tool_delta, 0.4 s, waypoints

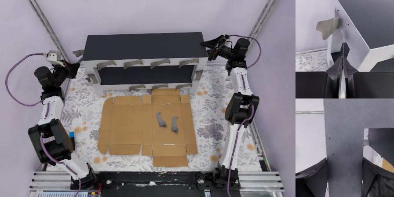R 268 672 727, -81 -1 58, 0 100 1, 50. L -374 673 624, 35 1 94, 92 -18 -34, 2. Camera 977, -2 85 52, 100 2 0

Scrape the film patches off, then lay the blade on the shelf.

R499505500498500501458 L508494522501502488498
